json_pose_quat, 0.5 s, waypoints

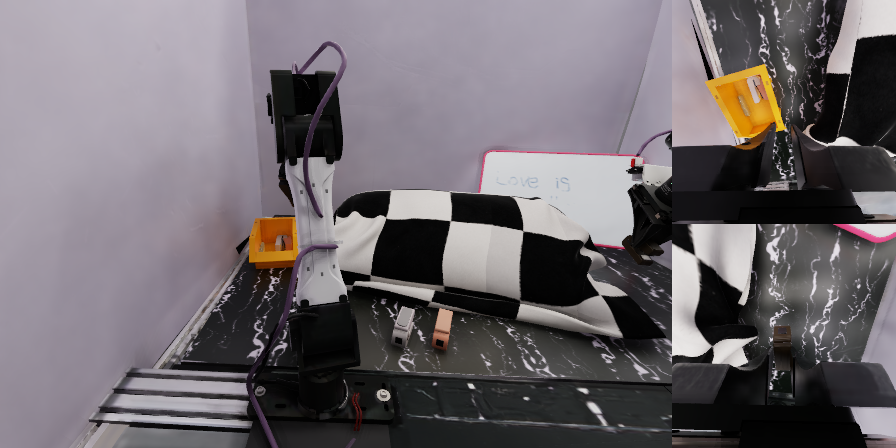R 312 -339 132, 48 7 -87, 0 -100 -8, 24. L 444 410 159, 44 -5 -90, -6 -100 3, 23. Camera -330 279 406, 93 5 -37, 5 -100 1
{"right": {"position": [0.312, -0.339, 0.132], "rotation": [0.039, -0.968, 0.010, -0.247], "gripper": 0.024}, "left": {"position": [0.444, 0.410, 0.159], "rotation": [0.021, 0.974, -0.029, 0.224], "gripper": 0.023}}

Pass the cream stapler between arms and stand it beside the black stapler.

{"right": {"position": [0.295, -0.366, 0.099], "rotation": [-0.019, -0.982, 0.018, -0.186], "gripper": 0.000}, "left": {"position": [0.454, 0.456, 0.123], "rotation": [-0.014, 0.981, 0.034, 0.191], "gripper": 0.024}}
